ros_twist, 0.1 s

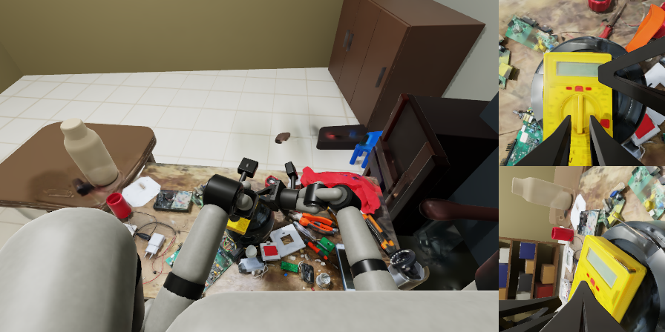R 503 45 168, 39 85 -36, 12 -44 -89, 0. L 470 86 178, 51 -12 -85, -36 -93 -8, 15. Base. Camera 66 59 746, 69 1 -72, 0 -100 -1

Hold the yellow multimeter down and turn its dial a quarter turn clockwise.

right_twist: {linear: {x: -0.002, y: 0.015, z: -0.059}, angular: {x: 0.00, y: 0.02, z: -0.03}}
right_gripper: {position: 0.000}
left_twist: {linear: {x: 0.005, y: -0.002, z: -0.055}, angular: {x: 0.00, y: 0.04, z: -0.01}}
left_gripper: {position: 0.016}
cmd_vel: {linear: {x: 0.000, y: 0.000}, angular: {z: 0.00}}
